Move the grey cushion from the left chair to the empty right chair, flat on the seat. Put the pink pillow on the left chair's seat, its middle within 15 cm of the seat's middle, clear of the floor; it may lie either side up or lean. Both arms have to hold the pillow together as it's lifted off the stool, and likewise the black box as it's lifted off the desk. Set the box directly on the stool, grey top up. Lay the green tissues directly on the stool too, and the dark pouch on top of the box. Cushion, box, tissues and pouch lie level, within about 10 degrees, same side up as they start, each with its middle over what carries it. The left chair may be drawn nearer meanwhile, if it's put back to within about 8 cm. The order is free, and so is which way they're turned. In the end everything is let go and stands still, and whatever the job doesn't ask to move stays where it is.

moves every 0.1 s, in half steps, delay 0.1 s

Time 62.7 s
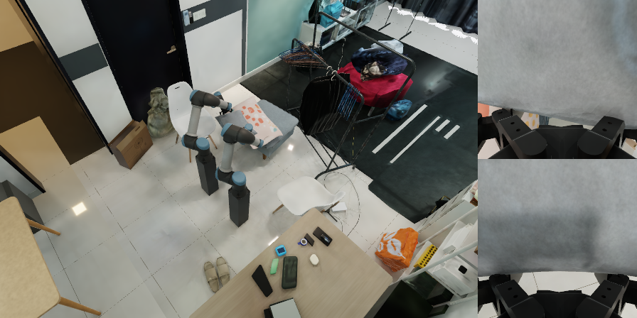C553 R505999699489596525592500539085 L462999794539588472415522451084

R521492482502502501500 L536494478
R516492489 L527494484
R515494488 L527494484500502500500
R517494487503502499500 L530494483
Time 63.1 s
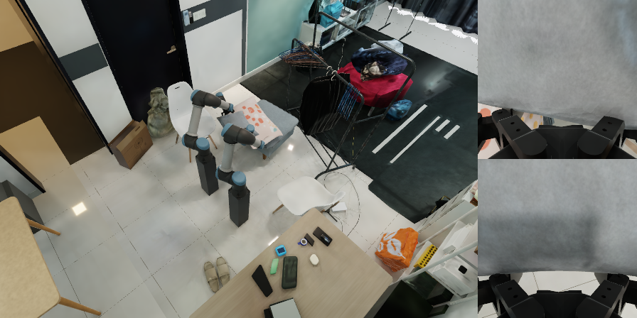C553 R508999696489596525592501539085 L467999791538588471415522452084

R521494482 L537494479500504500500
R521492482503504499500 L536494478
R521492482 L536494478
R522492483 L536496478500504500500
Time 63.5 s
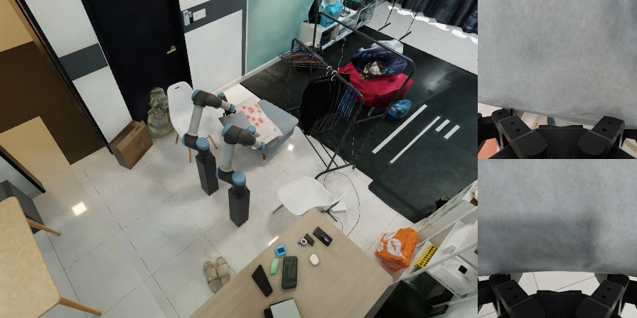C553 R511999692489596526593501537085 L471999789538588471414521453084

R522492483503502499500 L536496478
R522492483 L536496478
R515492488 L527494484
R515492488500502500500 L527494484498502499500
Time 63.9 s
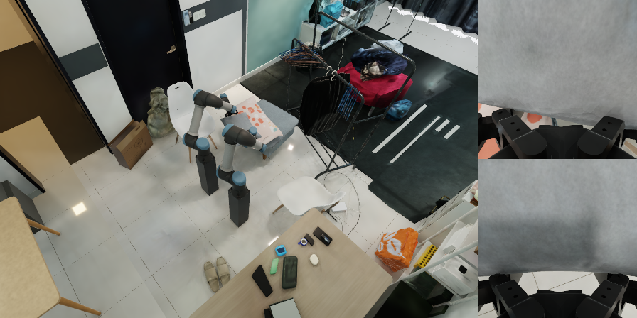C553 R515999689490596526593500536085 L476999786537588470413521455084

R516494486 L529494480498504499500
R522494481 L536494478
R522494481503502499500 L537496476
R522492481 L536496478501504498500
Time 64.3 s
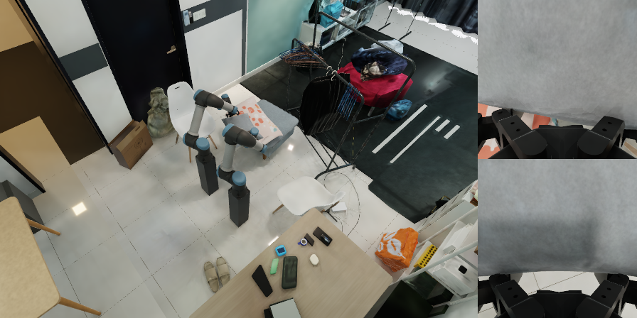C553 R518999685490596525594501535085 L481999783537588469413521456084

R522494481 L534496476
R521494482503502499500 L534494476
R519494481 L534494476498502499500
R515494488 L528494482
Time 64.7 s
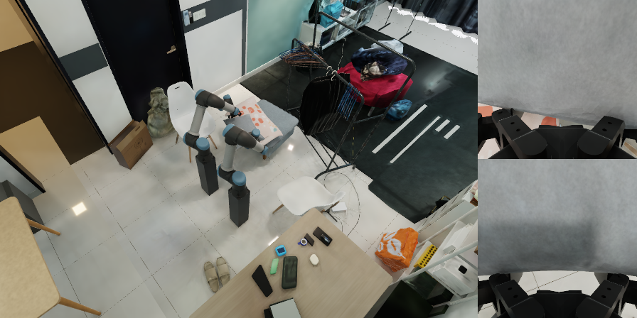C553 R522999682490596526594500533085 L486999780537588469412522457084

R516494486500502500500 L526496481
R517494485 L527496479500504500500
R520494480500504500500 L534498476
R520494480 L534496476
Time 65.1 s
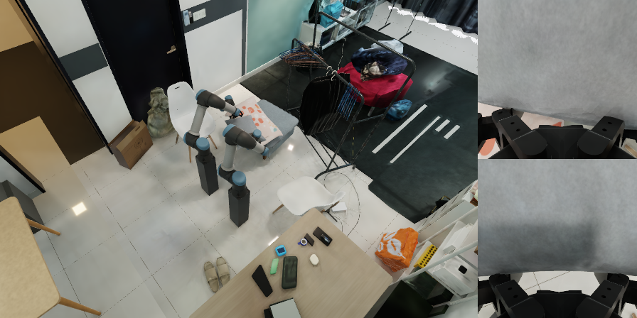C553 R525999679491596525595501532085 L490999777536588468411521459084

R520496480 L534496476
R522496481503502499500 L533498474498504499500
R522496481 L535498475
R519494481 L535498475
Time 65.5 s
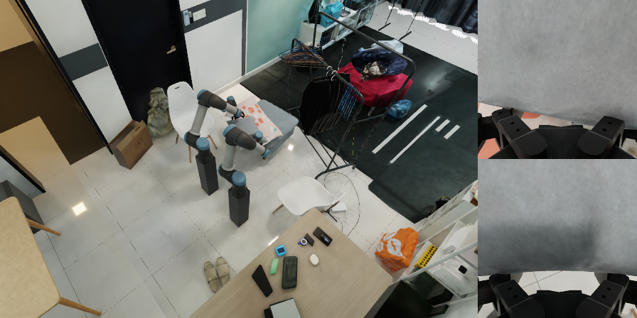C553 R528999675491596526595501531085 L495999774536588468411522460084

R513494487 L526496481
R513494487501502498500 L525498480498502499500
R517496485 L526498478
R520494480501504498500 L533498474498504499500
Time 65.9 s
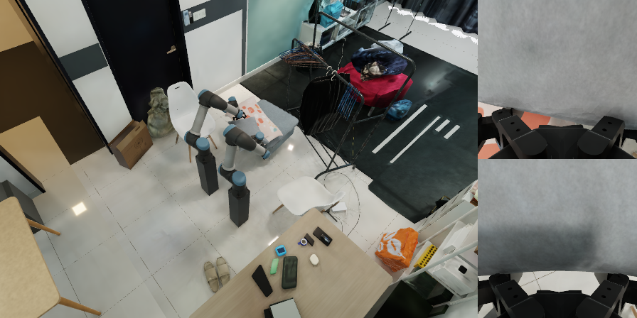C553 R530999672492596526595500530085 L499999772536587467411522460084

R520496480 L533500474
R520496480 L533500474500504500500
R520496480502502501500 L530500474
R520494480 L532500473500504500500
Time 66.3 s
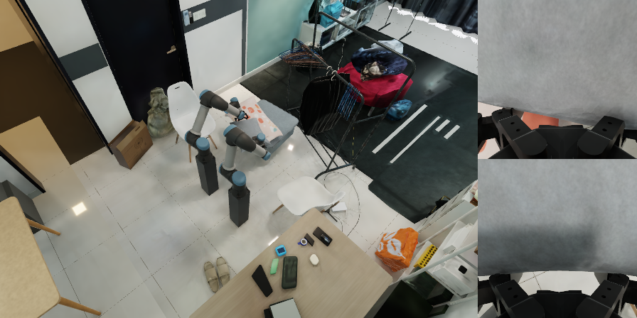C553 R534999669492596526596500528085 L504999768535587467410522462084

R518494478 L532500473
R514496485501502498500 L525498480
R513496487 L523500479497502501500
R514496485 L526500478
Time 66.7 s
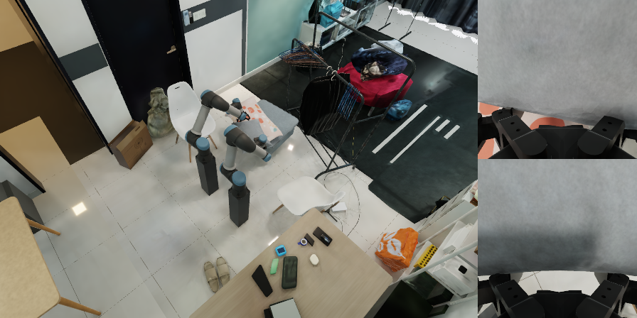C553 R537999665492596526596500527085 L508999765535587467410522463084

R518496478502502501500 L532502473498504499500
R518498478 L533500474
R518498478500504500500 L532500473
R518496478 L532500473499504502500
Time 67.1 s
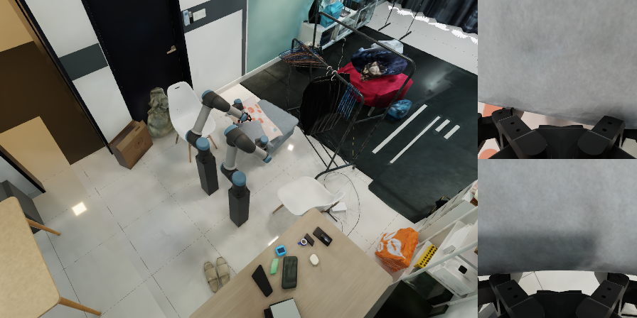C553 R540999662492596526597501526085 L512999762535587466409522464084

R518496478 L532502473
R520496480503502499500 L532502473
R513496487 L523502479
R513496487 L523500479498502499500
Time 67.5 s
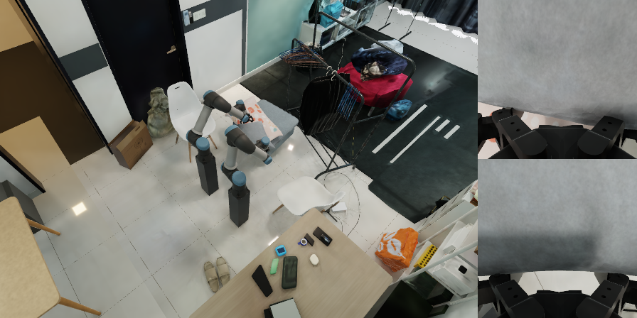C553 R543999658493596525597501524085 L517999759534587465409521465084

R515496484 L524502477
R518498478501502498500 L530502472498504499500
R517496477 L530502472
R517498477501504498500 L530502472498504499500
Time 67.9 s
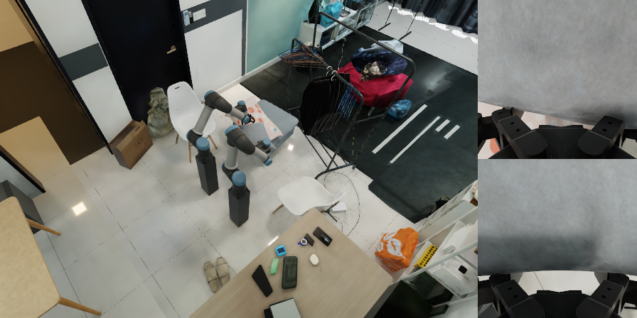C553 R546999654494596526597500523085 L521999756534587464408522466084

R519496477 L532502473
R518498478 L532502473498504499500
R520496480500502500500 L532500473
R513498487 L524498477
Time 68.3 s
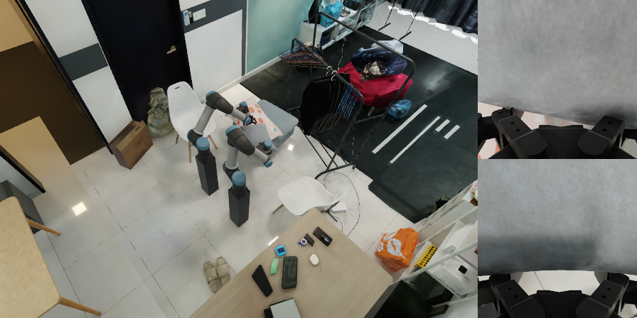C553 R549999650494596526598500522085 L525999752533587464408522468084

R514496485 L523500479
R513496482 L525500476500504500500
R518496478501502498500 L530502472
R517498477 L533500471
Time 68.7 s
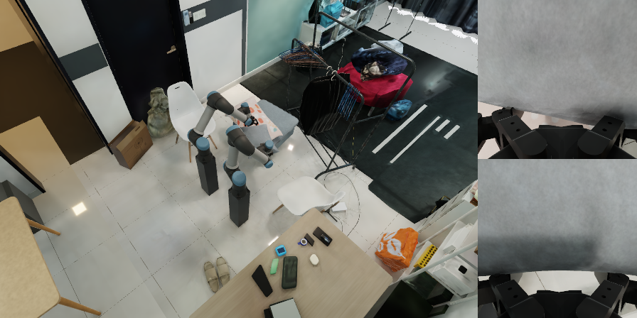C553 R552999647494597525598500521085 L530999748533587463407522469084

R518498478501504498500 L532502473498502499500
R517498477 L532500473498504499500
R518498478 L530500472
R518498478503502499500 L531500470
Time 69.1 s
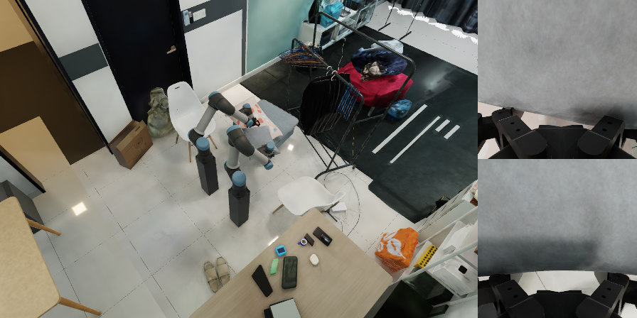C553 R554999643495597525598500519085 L534999745533587462407522470084

R512498484 L524500477
R512498484 L523502479499504502500
R513496482500502500500 L524502477
R517498477 L530502472
